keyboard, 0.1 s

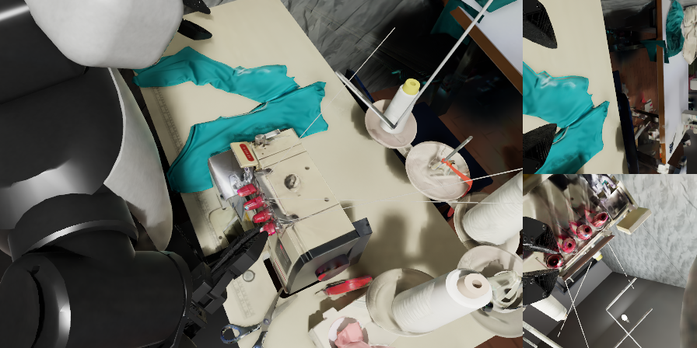R -1 650 257, 72 -36 60, 21 -71 -67, 19. L -124 657 833, 82 57 7, 11 -4 -99, 92. Camera 834, 0 86 51, 100 0 0

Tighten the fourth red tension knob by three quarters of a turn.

R> z13
